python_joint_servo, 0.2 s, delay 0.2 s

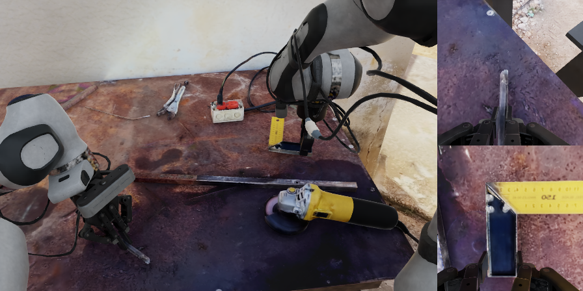R joints 20 20 -16 -129 11 147 -79, 541 -255 51, 1 2 -100, 96 -28 0, 39. L joints -79 -39 92 -161 31 136 107, 281 213 53, -29 -35 -89, -78 62 2, 13. Camera -173 31 710, 75 -5 -66, -9 -100 -3
right.servo_j([0.342, 0.342, -0.277, -2.254, 0.194, 2.574, -1.373])
right.gripper.move(0.039)
left.servo_j([-1.378, -0.678, 1.610, -2.810, 0.544, 2.373, 1.868])
left.gripper.move(0.013)

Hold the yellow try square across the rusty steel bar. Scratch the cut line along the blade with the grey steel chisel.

right.servo_j([0.462, 0.233, -0.284, -2.350, 0.103, 2.555, -1.216])
right.gripper.move(0.000)
left.servo_j([-1.278, -0.638, 1.470, -2.851, 0.494, 2.425, 1.635])
left.gripper.move(0.000)
